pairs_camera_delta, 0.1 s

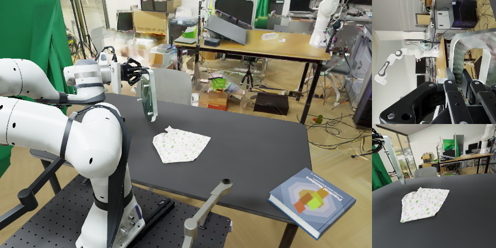R -185 -250 1163, 88 -18 45, -8 86 51, 15. Camera 778, 0 -83 -55

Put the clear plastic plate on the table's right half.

position x=+68 y=+34 z=-54 rotation rx=+0.0 ry=+8.3 rz=+4.8 grip=-15
